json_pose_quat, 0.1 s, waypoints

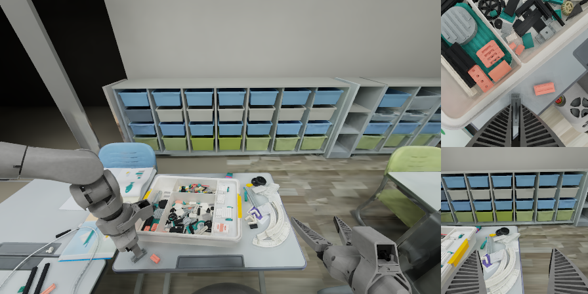R 334 -254 213, 92 1 -38, 2 -100 0, 119. L 323 327 33, 1 0 -100, -68 -73 -1, 10. Base. Camera 44 26 667, 84 1 -55, 1 -100 0
{"right": {"position": [0.334, -0.254, 0.213], "rotation": [0.005, -0.831, -0.006, -0.556], "gripper": 0.119}, "left": {"position": [0.323, 0.327, 0.033], "rotation": [0.000, -0.931, 0.366, -0.006], "gripper": 0.010}, "base": [0.000, 0.000, 0.000]}

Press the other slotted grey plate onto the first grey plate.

{"right": {"position": [0.335, -0.254, 0.213], "rotation": [0.005, -0.832, -0.006, -0.555]}, "left": {"position": [0.326, 0.328, 0.027], "rotation": [-0.002, -0.931, 0.365, -0.001], "gripper": 0.006}}
